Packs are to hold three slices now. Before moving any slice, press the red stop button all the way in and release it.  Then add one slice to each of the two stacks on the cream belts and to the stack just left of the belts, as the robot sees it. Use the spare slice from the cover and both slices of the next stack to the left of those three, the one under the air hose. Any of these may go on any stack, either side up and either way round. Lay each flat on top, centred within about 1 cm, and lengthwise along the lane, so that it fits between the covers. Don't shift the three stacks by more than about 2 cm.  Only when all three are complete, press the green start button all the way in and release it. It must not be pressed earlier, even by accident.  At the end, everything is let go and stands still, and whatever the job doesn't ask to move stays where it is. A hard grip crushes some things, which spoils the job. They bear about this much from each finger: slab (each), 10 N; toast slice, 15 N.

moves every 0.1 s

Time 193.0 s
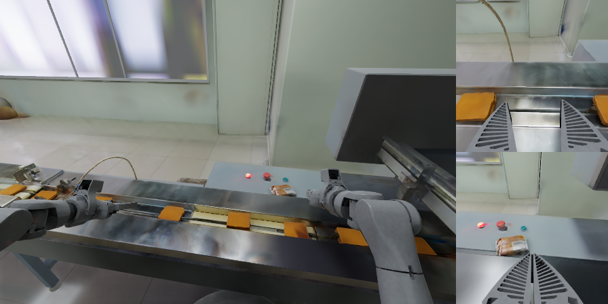C530 R582634395507558581600500492000e558607254 L386644390508565576599500489096e384568244 E500530

R500500500500500500505 L426499510
R500500500500500500505 L434498510
R500500500500500500505 L442496510
R500500500500500500505 L459495509
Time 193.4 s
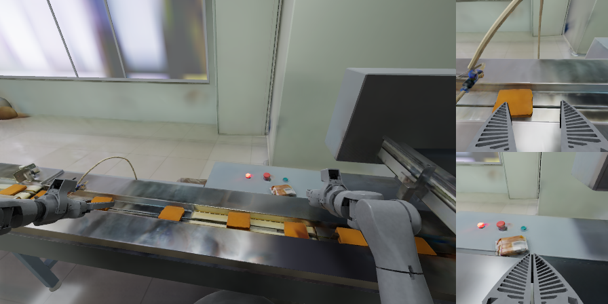C530 R582634395507558581600500492000e558607254 L362646393508565575599500489096e381562251 E500530

R500501500500500500505 L471493508
R500501500500500500505 L486495505
R500500500500500500505 L495496504
R500500500500500500505 L500498503
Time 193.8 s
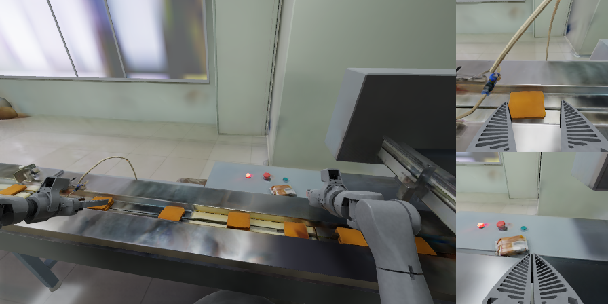C530 R582634395507558581600500492000e558607254 L357644394508565576599500490096e381560254 E500530

R500500500499500500505 L500499502
R500500500499500500505 L499499502
R500500501500500500505
R500500501500500500505
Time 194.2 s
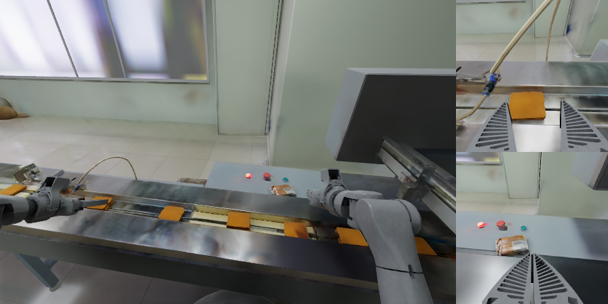C530 R582634395507558581600500492000e558606255 L357644394508564576599500490096e381560255 E500530

R500500500500500500505
R500501500500500500505
R500501500500500500505
R500501500500500500505 L496504509498500500500
R500500500500500500505 L492509518496500500500
R500500500500500500505 L488504525496500500494
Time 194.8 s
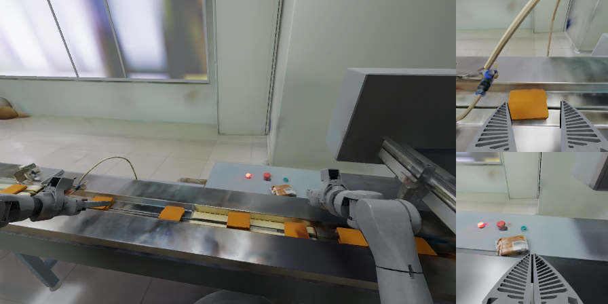C530 R582634395507558581600500492000e558606255 L356649397508568573599500489095e382560262 E500530

R500500500500500500505 L488502526497499500494
R500500500500500500505 L493503522
R500500500500500500505 L499506518
R500500500500500500505 L502508511
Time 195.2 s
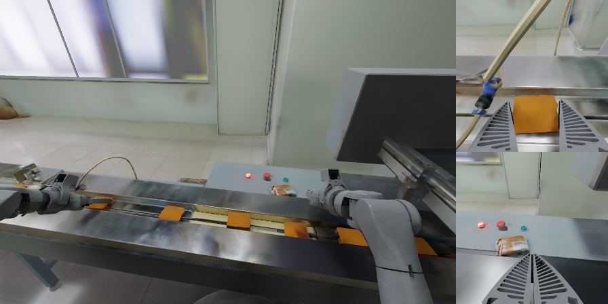C530 R582634395507558581600500492000e558606255 L353653404507570571599500490090e384559273 E500530

R500500500500500500505 L502506508
R500500500500500500505 L502504504
R500500500500500500505 L502501502
R500500500500500500505
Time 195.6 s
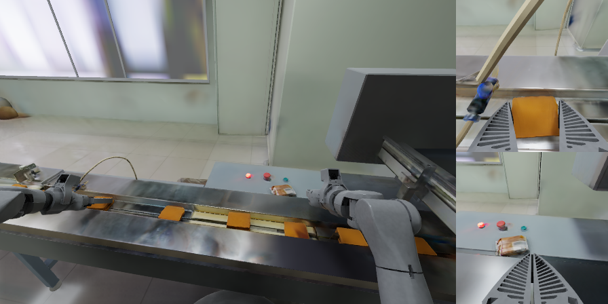C530 R582634395507558581600500492000e558606255 L354654405507569572599500490090e385560275 E500530

R500500500500500500505
R500501500500500500505 L501501500500500500492
R500501500500500500505 L501501500500500500492
R500500500500500500505
R500500500500500500505
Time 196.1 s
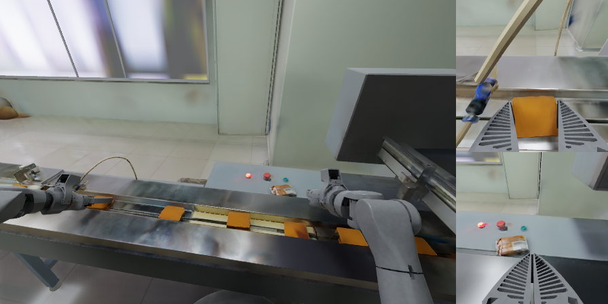C530 R582634395507558581600500492000e558606254 L354654405507569572599500490085e385560275 E500530

R500500500500500500505
R500500500500500500505
R500500500500500500505
R500500500500500500505
R500500500500500500505
R500500500500500500505
R500501500500500500505
R500501500500500500505 L501500499
R500500500500500500505 L503500499
R500500501500500500505 L504501497
R500500500500500500505 L504499497
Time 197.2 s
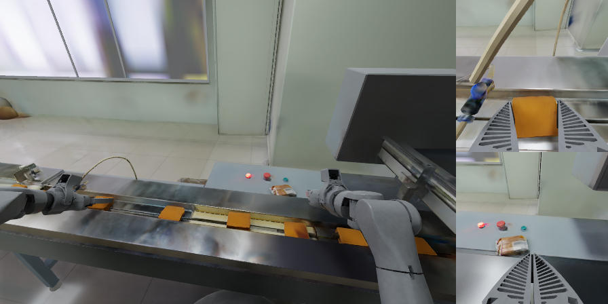C530 R582634395507558581600500492000e558607254 L355653405507569572599500489085e385561273 E500530

R500500500500500500505 L504499496
R500500500500500500505 L506494496
R500500500500500500505 L507491496
R500500500500500500505 L509489496
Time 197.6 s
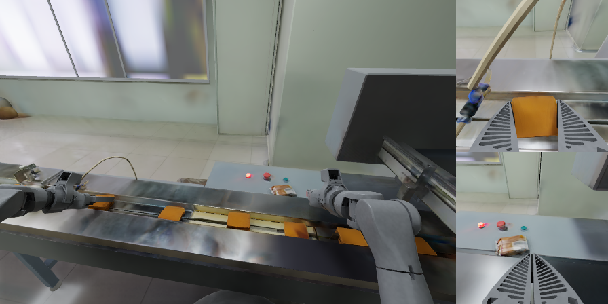C530 R582634395507558581600500492000e558607254 L358650404507569572599500490085e384560270 E500530

R500500500500500500505 L511488496
R500500500500500500505 L511488496
R500500500500500500505 L510490496
R500500500500500500505 L506494497
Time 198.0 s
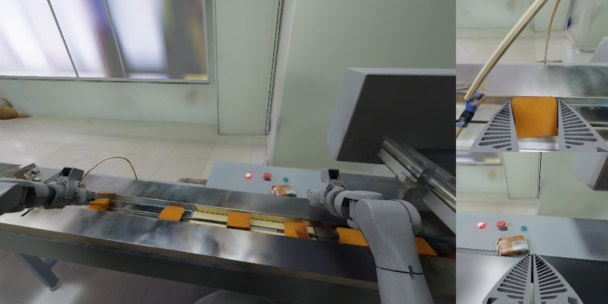C530 R582634395507558581600500492000e558607254 L362645404507569572599500490084e382560266 E500530

R500500500500500500505 L504497498
R500501500500500500505 L502499498
R500501500500500500505
R500500501500500500505
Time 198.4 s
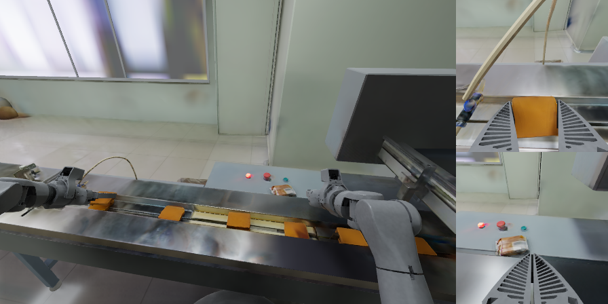C530 R582634395507558581600500492000e558607254 L362645403507569572599500489084e382560265 E500530

R500500501500500500505
R500500500500500500505
R500500500500500500505 L513499498500501500500
R500500501500500500505 L526499496
R500500500500500500505 L545502491499503500500
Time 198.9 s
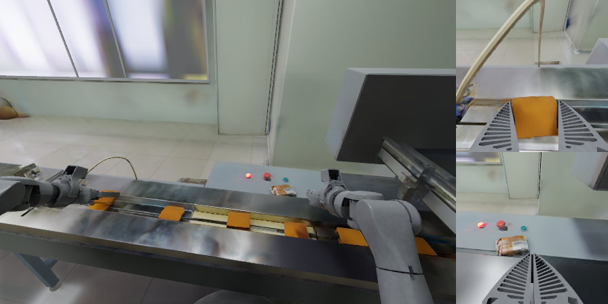C530 R582634395507558581600500492000e558607254 L369643403508569572599501489084e382561262 E500530

R500500500500500500505 L558503487499504499500
R500500501500500500505 L565504486499504499500
R500500501500500500505 L568505485499504500500
R500500500500500500505 L569504486499503500500
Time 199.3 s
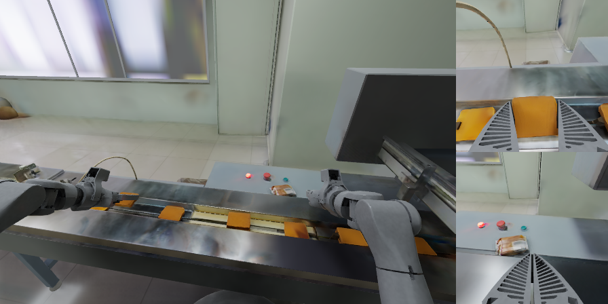C530 R582634395507558581600500492000e558607254 L393642398511569572599501484084e384567256 E500530

R500499500500500500505 L568503486499503499500
R500500500500500500505 L568503487
R500500500500500500505 L568503488
R500500500500500500505 L568503488
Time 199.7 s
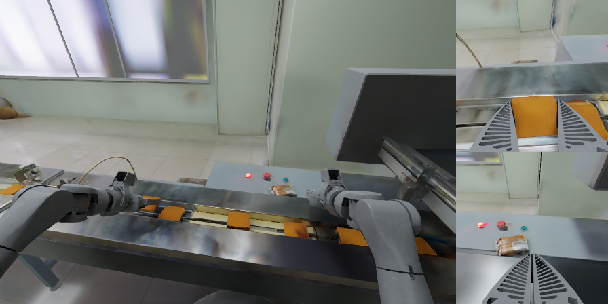C530 R582634395507558581600500492000e558607254 L418644393512570571598501483084e389577253 E500530

R500500500500500500505 L564501490
R500500500500500500505 L552500494
R500500500500500500505 L541501496e510510505
R500500500500500500505 L526506498e502501503
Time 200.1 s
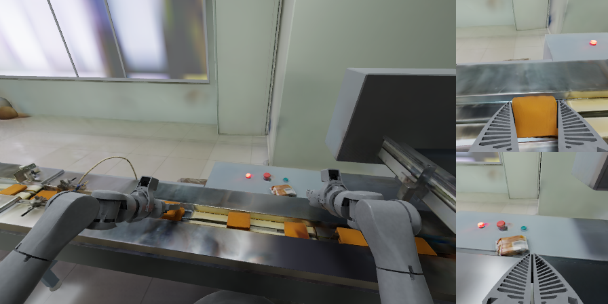C530 R582634395507558581600500492000e558607254 L437646389513570570598500482084e396584254 E500530

R500500500500500500505 L513508502
R500500500500500500505 L505511503
R500500500500500500505 L502513501
R500501500500500500505 L501508501501500500513
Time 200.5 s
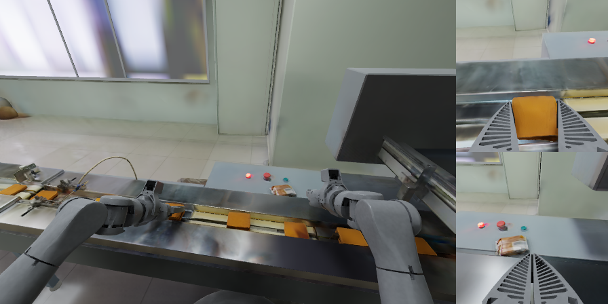C530 R582634395507558581600500492000e558607254 L440649389513570571598500482086e396585255 E500530

R500501500500500500505 L500503501501500500513
R500501500500500500505 L499501501500500500509
R500501500500500500505
R500501500499500500505
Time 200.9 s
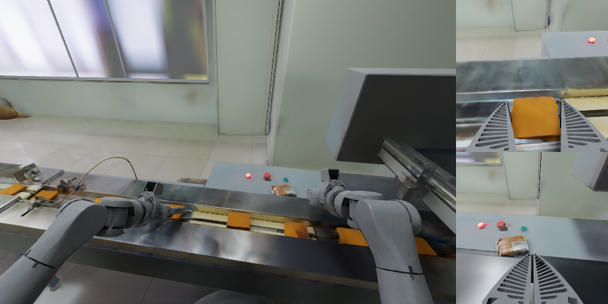C530 R582634395507558581600500492000e558607254 L440650389513569571598500482097e396585254 E500530

R500501500499500500505
R500501500500500500505
R500501500500500500505
R500501500500500500505
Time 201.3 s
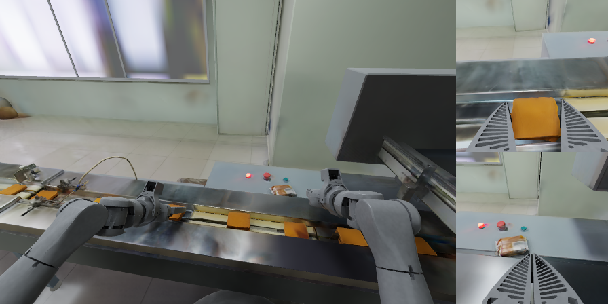C530 R582634395507558581600500492000e558607254 L440650389513569571598499482097e396585254 E500530

R500501500500500500505
R500500500500500500505
R500500500500500500505 L496488499500500501506
R500500500500500500505 L493475498500500501506
R500500500500500500505 L474477501502499499500
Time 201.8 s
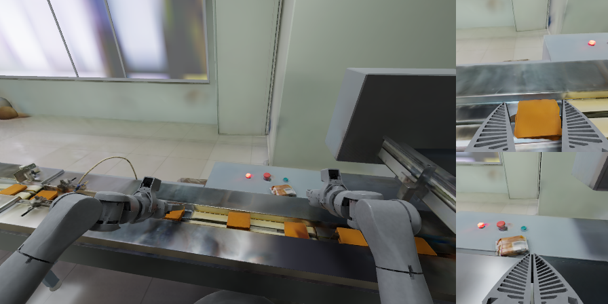C530 R582634395507558581600500492000e558606254 L437644389513569571598500482101e394583253 E500530

R500500500500500500505 L456488502503499499500
R500500500500500500505 L439499501504498500500e475470478
R500500500500500500505 L431503502504497500500e478470479
R500500500500500500505 L426506501503497500500
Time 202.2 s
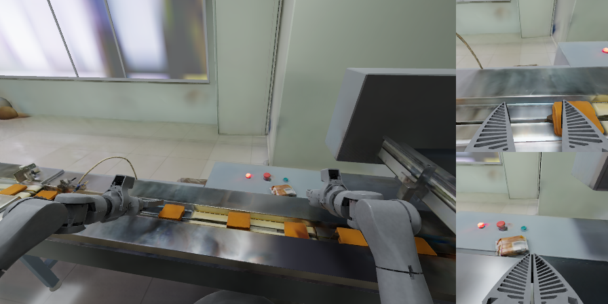C530 R582634395507558581600500492000e558607254 L413642391512565575599499485102e387573247 E500530

R500500500500500500505 L427507501502498500500
R500500500500500500505 L427508502
R500500500500500500505 L427507503502499501500
R500500500500500500505 L426506504
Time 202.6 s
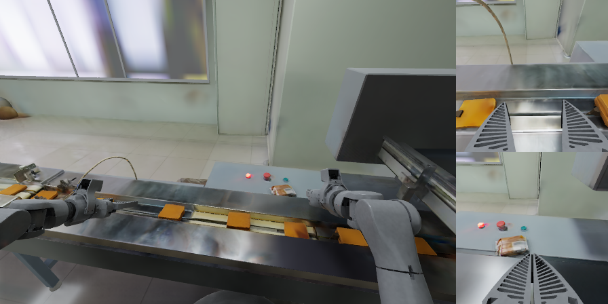C530 R582634395507558581600500492000e558607254 L385645392511563577599500486102e382565247 E500530

R500500500500500500505 L426508504
R500500500500500500505 L433504506
R500500500500500500505 L439499508
R500501500500500500505 L458497508
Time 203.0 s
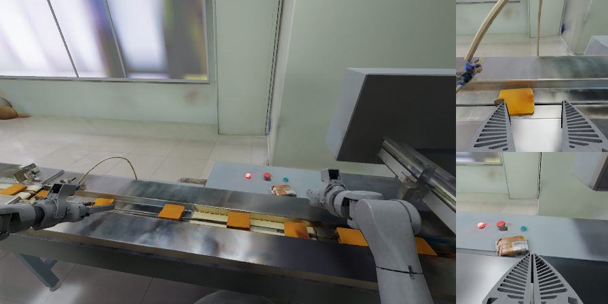C530 R582634395507558581600500492000e558607254 L361649393511564576599500486102e381561253 E500530

R500501500500500500505 L471494508
R500500500500500500505 L486494506
R500500500500500500505 L494495504
R500500500500500500505 L500497503
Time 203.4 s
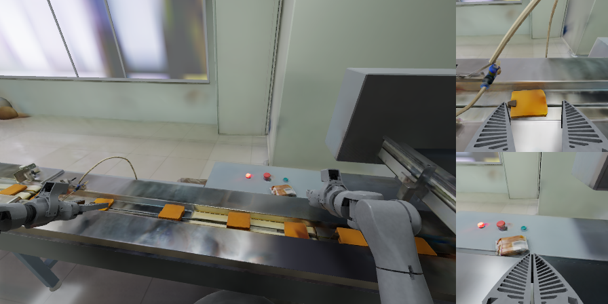C530 R582634395507558581600500492000e558607254 L356648394510563577599500487102e381560257 E500530

R500500500500500500505 L500498502
R500500500500500500505 L500498502
R500500500500500500505
R500500500500500500505
R500500500500500500505
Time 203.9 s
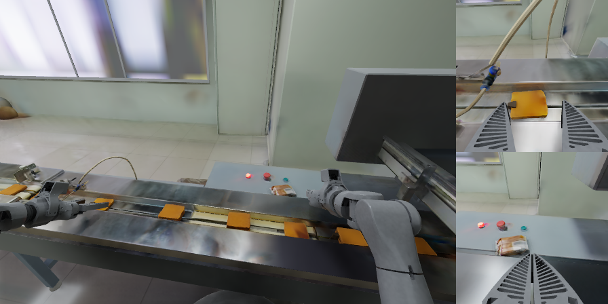C530 R582634395507558581600500492000e558607254 L356648395510563577599500486102e381560258 E500530

R500500500500500500505
R500500500500500500505 L498504510498499500500
R500500500500500500505 L495508520495498500500
R500500500500500500505 L494505527496497500493
R500500500500500500505 L494501530497497500493
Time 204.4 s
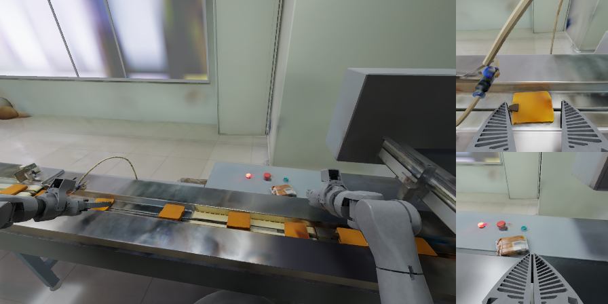C530 R582634395507558581600500492000e558607254 L355653400508568573599501488097e383560267 E500530

R500500500500500500505 L498506522
R500500500500500500505 L500506518
R500500500500500500505 L501508511
R500500500500500500505 L502507508
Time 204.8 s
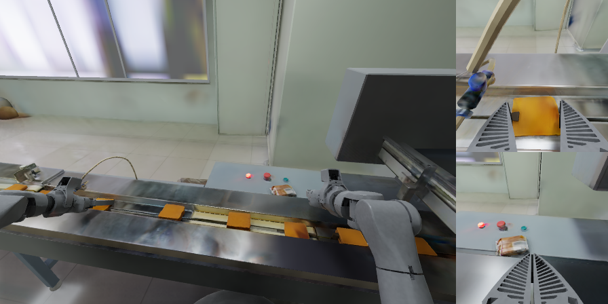C530 R582634395507558581600500492000e558607254 L354657406507569572599501489094e386561276 E500530

R500500500500500500505 L502503504
R500500500500500500505 L502501502
R500500500500500500505
R500500501500500500505
R500501501500500500505 L501500500501500499491
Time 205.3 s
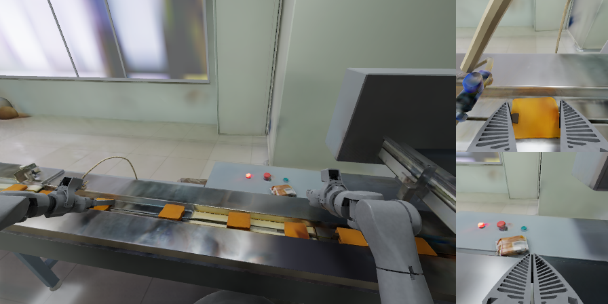C530 R582634395507558581600500492000e558607254 L354657406508568573599500489092e386561277 E500530

R500500500500500500505 L501500500501500499491
R500500500500500500505
R500500500499500500505
R500501500499500500505
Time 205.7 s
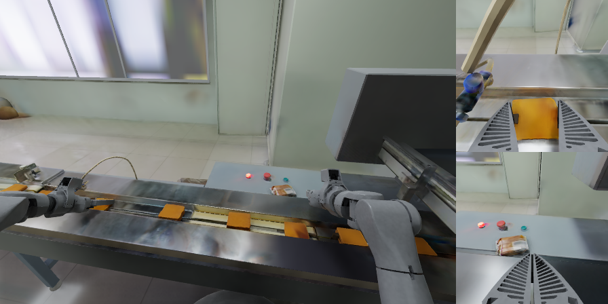C530 R582634395507558581600500492000e558607254 L354657406508568573599500489087e386561277 E500530

R500500501500500500505
R500500500500500500505
R500500500500500500505
R500500500500500500505
R500500500500500500505
R500500500500500500505
R500500500500500500505 L501501499
R500500500500500500505 L503501498
